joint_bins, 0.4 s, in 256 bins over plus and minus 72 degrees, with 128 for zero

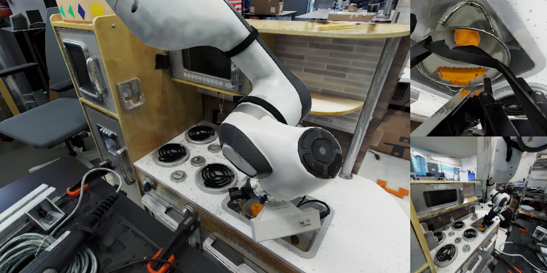R joints 18 68 -38 -105 106 118 -142, 579 -96 41, 31 47 -82, -80 59 4, 32. Camera 197 -310 509, 62 57 -54, 66 -75 -5

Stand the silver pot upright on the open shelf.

123 127 130 127 127 121 120 75
